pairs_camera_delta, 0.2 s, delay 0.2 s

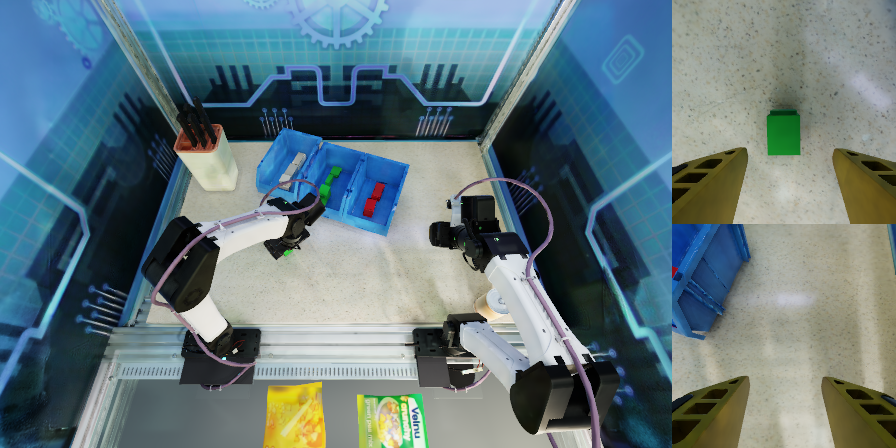R 301 23 787, 3 -10 99, 100 0 -3, 59. L -149 55 872, -24 24 94, 74 -58 33, 65. Camera 847, 0 -50 -87

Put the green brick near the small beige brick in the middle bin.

R: position x=-5 y=-13 z=-5 rotation rx=+3.6 ry=-1.7 rz=-0.4 grip=+1 | L: position x=-8 y=-1 z=+0 rotation rx=+2.0 ry=-2.1 rz=+0.2 grip=+1
